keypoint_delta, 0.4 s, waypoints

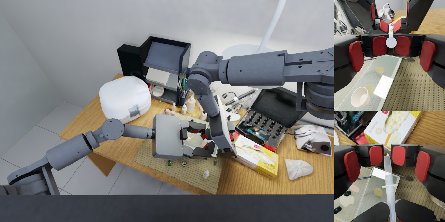R 304 681 364, 49 87 3, -7 8 -99, 2. L 212 654 365, 93 37 8, 1 17 -98, 2. Base. Head 0 50. Camera 759, 0 76 65, 100 0 0

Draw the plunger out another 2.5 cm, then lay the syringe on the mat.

R500500500500500495501500504 L500500500500508455499492544
